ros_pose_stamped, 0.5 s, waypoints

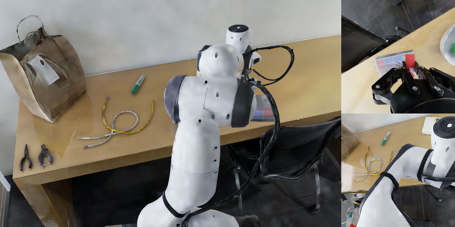R 612 -304 145, 1 -16 -99, 39 91 -14, 28. Camera -342 69 1101, 68 -6 -73, -10 -100 -1
pose: {position: {x: 0.6123, y: -0.3036, z: 0.1449}, orientation: {x: 0.196, y: 0.977, z: -0.077, w: 0.018}}
gripper: {position: 0.0284}

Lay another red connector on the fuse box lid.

pose: {position: {x: 0.6372, y: -0.4386, z: 0.1204}, orientation: {x: -0.086, y: 0.991, z: -0.094, w: -0.033}}
gripper: {position: 0.0002}
